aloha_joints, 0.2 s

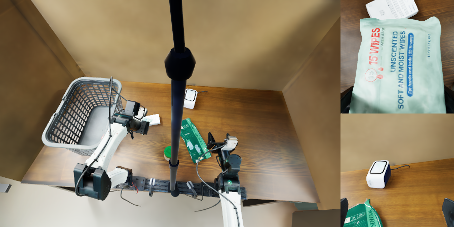R joints 1 2 0 -1 -6 11, 246 -229 190, 99 12 -5, 11 -98 -19, 102. L joints -9 68 58 -56 3 1, 266 198 180, 39 -13 -91, -22 -97 5, 77. Camera -147 15 979, 54 3 -84, 8 -100 1
[-0.153, 1.185, 1.004, -0.981, 0.059, 0.026, 0.75, 0.013, 0.033, 0.003, -0.023, -0.111, 0.184, 1.00]

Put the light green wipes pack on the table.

[-0.221, 1.110, 0.862, -0.830, -0.018, -0.038, 0.72, 0.013, 0.033, 0.003, -0.023, -0.111, 0.184, 1.00]
